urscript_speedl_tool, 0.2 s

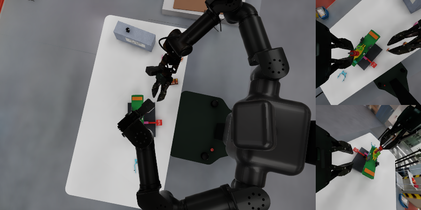R -2 1072 154, -31 65 -70, -53 49 69, 34. L -111 1009 15, 0 100 0, 68 0 -73, 24. Camera 1193, 1 99 11, 100 -1 0

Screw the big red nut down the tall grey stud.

speedl(in_tool([0.000, 0.000, 0.000, 0.00, 0.00, 0.00]), a=5) # right
rq_move(163) # right
speedl(in_tool([0.002, -0.001, 0.006, 0.02, 0.02, 1.13]), a=5) # left
rq_move(255) # left
